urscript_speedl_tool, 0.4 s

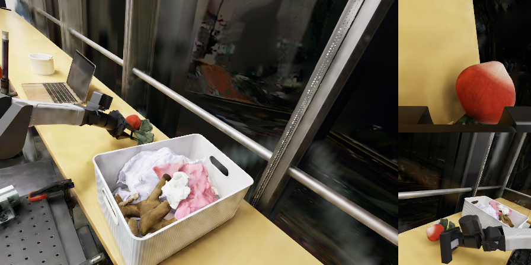R -176 511 780, 47 52 71, 49 -83 28, 28. Camera 560, 11 49 87, 97 -22 0

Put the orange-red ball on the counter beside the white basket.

speedl(in_tool([0.000, -0.005, 0.002, 0.00, 0.00, 0.00]), a=5)
rq_move(255)
